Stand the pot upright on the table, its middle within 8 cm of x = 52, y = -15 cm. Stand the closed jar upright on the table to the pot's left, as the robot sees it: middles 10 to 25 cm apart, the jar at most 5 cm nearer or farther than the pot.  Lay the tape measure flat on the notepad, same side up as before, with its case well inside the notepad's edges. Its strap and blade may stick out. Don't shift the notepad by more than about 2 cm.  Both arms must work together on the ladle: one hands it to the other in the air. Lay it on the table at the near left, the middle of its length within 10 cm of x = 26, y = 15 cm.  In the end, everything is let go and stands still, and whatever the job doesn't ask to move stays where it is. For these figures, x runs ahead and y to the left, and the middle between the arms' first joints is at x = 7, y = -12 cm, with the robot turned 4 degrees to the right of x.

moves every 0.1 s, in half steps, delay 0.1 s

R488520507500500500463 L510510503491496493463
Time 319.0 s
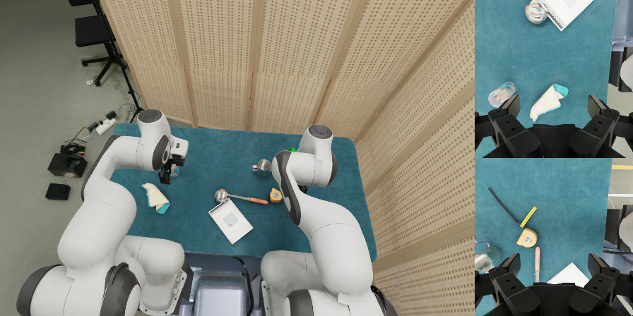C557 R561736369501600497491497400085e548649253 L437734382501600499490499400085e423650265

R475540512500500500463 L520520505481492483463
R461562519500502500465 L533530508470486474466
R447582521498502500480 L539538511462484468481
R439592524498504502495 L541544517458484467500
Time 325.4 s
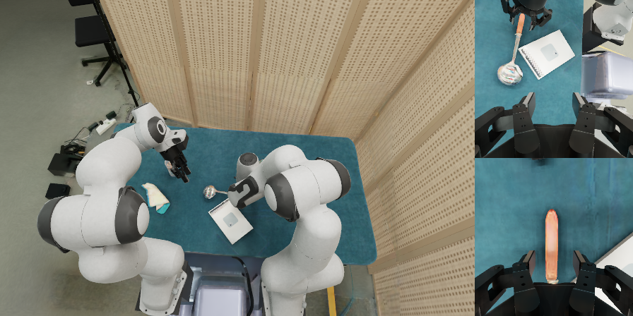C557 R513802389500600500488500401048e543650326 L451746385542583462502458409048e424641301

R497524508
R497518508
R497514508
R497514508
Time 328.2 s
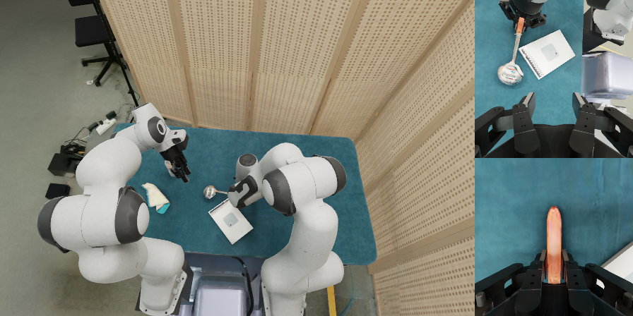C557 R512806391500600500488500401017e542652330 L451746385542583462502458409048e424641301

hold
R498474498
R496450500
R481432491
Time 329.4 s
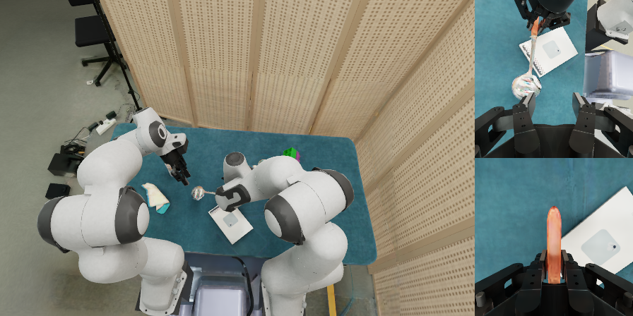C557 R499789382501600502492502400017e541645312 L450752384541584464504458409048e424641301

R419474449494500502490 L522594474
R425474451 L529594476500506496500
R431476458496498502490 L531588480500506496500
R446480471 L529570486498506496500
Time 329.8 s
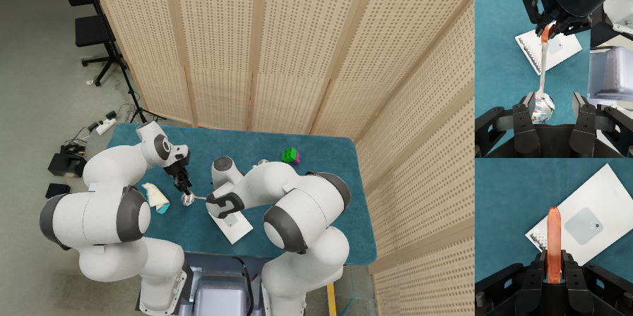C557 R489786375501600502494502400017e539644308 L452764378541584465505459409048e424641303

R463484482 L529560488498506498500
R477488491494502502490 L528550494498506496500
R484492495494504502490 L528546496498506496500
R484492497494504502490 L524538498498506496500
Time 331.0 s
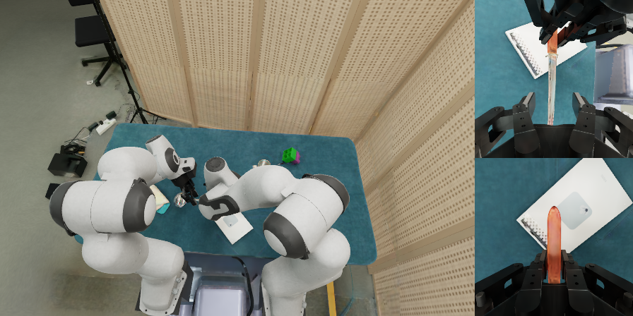C557 R482784372500600500493500400017e538644305 L457777373541584464504459409048e426641309

R504504502 L514520505
R502504500 L512516507
L511514507
R500504498 L509510507
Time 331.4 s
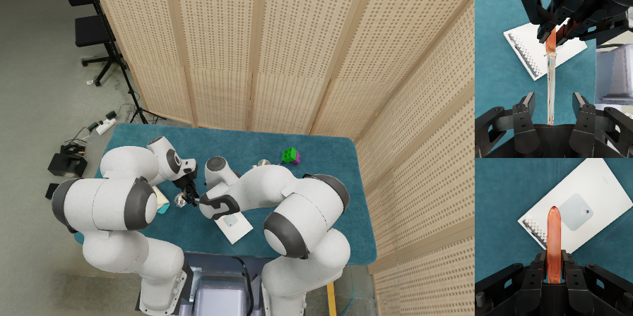C557 R483784373500600500494500400017e538644305 L458778372541583463503459409048e427641311

R498504498 L505504510
R500504498 L503498510
R500504498 L501496508
L500494504
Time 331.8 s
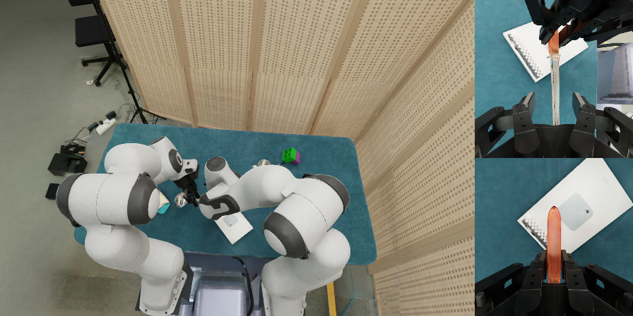C557 R483784372500600500494500400017e538644305 L459780373541583462501458409048e428642314

L500494498
L500496496
L500496494
L500496494
L500496494
L498496496
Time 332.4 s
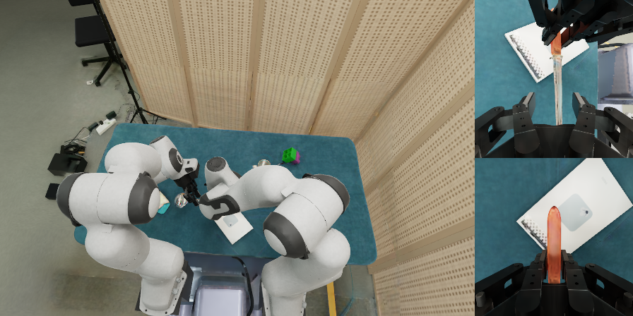C557 R483784372500600500494500400017e538644305 L459780374541583462501458409048e428642314

L498496496
L498496498
L498496498
L498496498
L498496498
L498496498502498500460
L498498498502498500460
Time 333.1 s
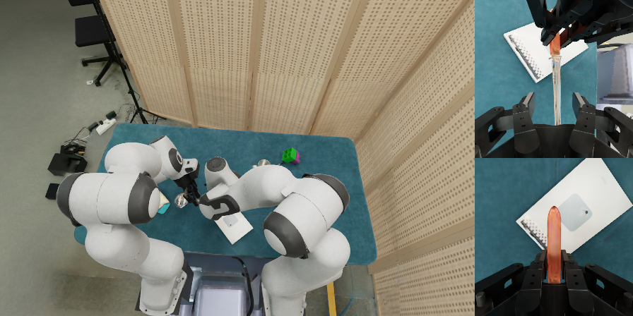C557 R483784372500600500494500400017e538644306 L459780374541583462501458409047e428642314

L498498498502498500460
L500498498502498500470
L500498498502500502486
L500498500502500502491
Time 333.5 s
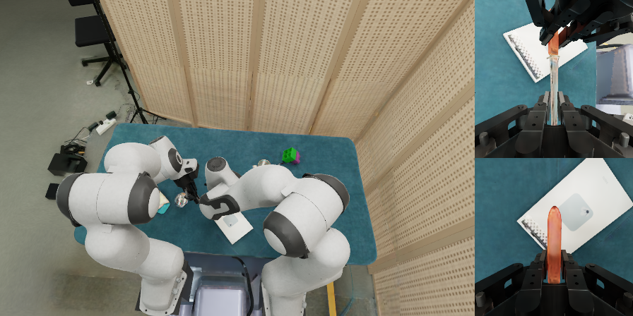C557 R483784372500600500494500400017e538644306 L459780373542583462501457410009e428642314

L500498500502500502491
L500498500502500502491
hold
hold
hold
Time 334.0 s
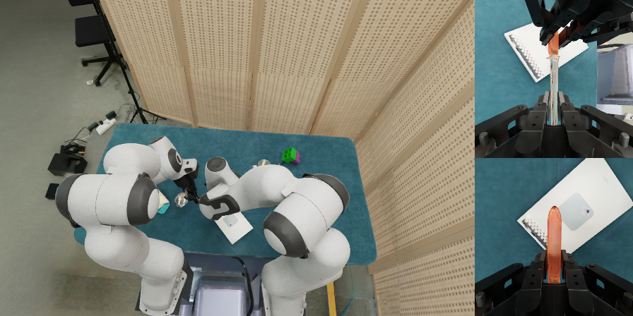C557 R483784372500600500494500400017e538644306 L459779373541583463502458409009e427642313

hold
hold
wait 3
R500500500500500500540
R500500500500500500540
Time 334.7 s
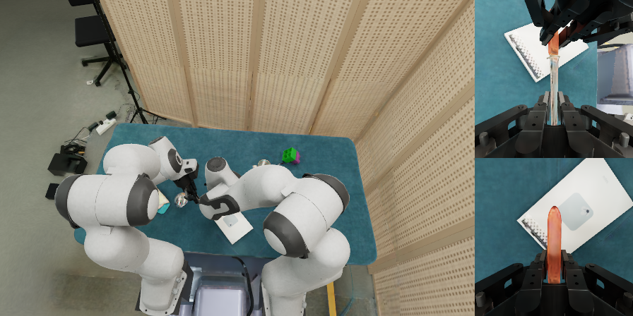C557 R483784372500600500494500400017e538644306 L459779373541583463502458409009e427642313

R500500500500500500540
R500498500500500500540
R500474502500500500540 L494504500
R500448502500502500534 L494506500
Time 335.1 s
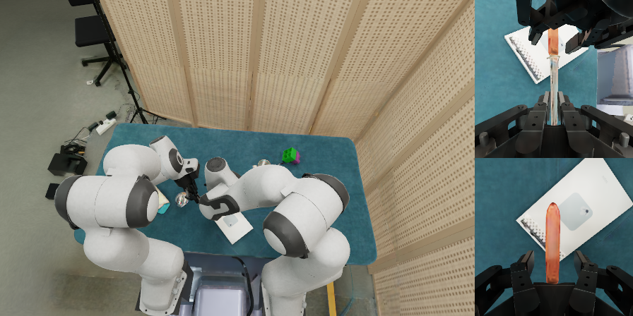C557 R483784372500600500494500400058e538644305 L460779374541583463502459409009e427642312

R506422504502500500521 L471512486
R514400505504498500509 L450516471
R543406511506500500500 L427522457498498500491
R571422515506504498500 L413524450
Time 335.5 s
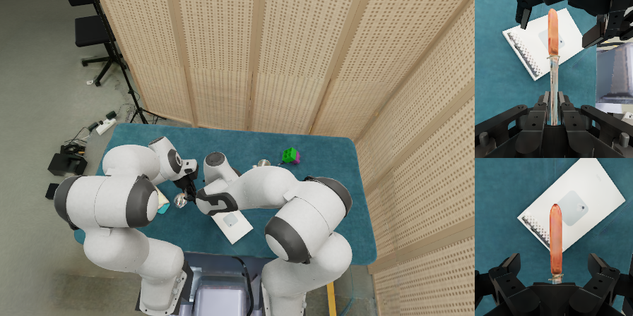C557 R482778373499600497492497400085e539643302 L457780372540583462502458409009e427642312

R593452518506510498500 L408522446
R607480519504518498500 L410518444
R611502517504520500500 L412518444506500496491
R611514517504520500500 L414516445506500496491
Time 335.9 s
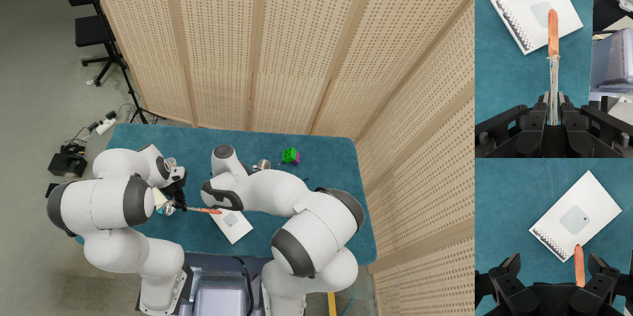C557 R491772376500600498485498401085e542642295 L444784365540583461504456410009e425641310

R607518517506518500500 L416518445506500496491
R603518519506516500500 L416518445506500496491
R601518519506514500500 L416518445506500498491
R602518521506514500500 L416520445
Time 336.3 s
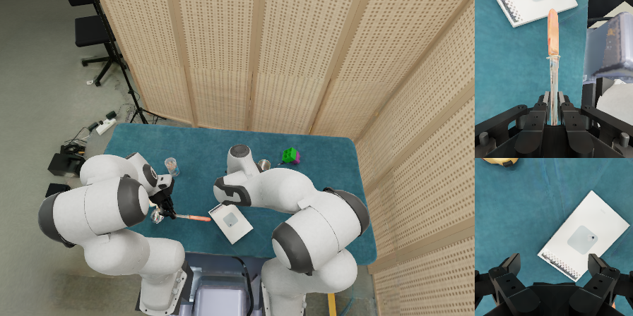C557 R505776379500600497474497403085e544642296 L432786357541583462505456410009e422641307

R602522521506514500500 L420524447506500498491
R600524522506514498500 L425528451506500496491
R600528524506514498500 L437534458504500496491
R598532526506514498500 L448542465
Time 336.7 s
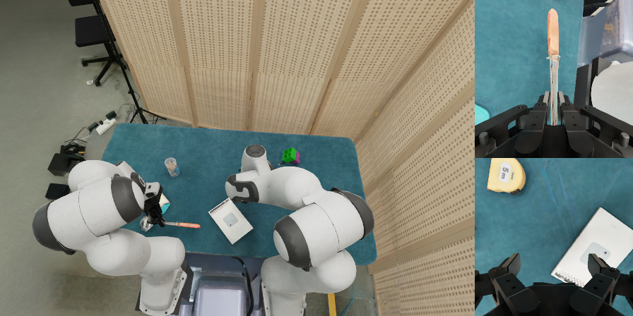C557 R518779381499600498465498406085e545642297 L421790350542583464506458410009e420641306

R600536526504512496500 L458548473
R602538527504512496500 L464554476
R602538527504512496500 L473554482498506498491
R598538528504510496500 L479550485
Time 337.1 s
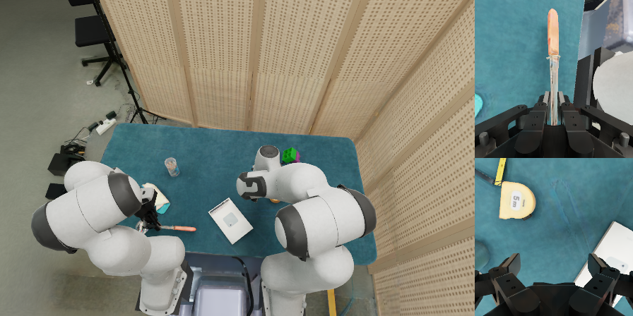C557 R530783385498600499456498410085e547642301 L417793347542584466507460409009e419642308

R573528519502506496500 L483540491
R567524518502504496500 L488532495
R559520520504502496500 L490526499
R558516522504502496500 L490524503
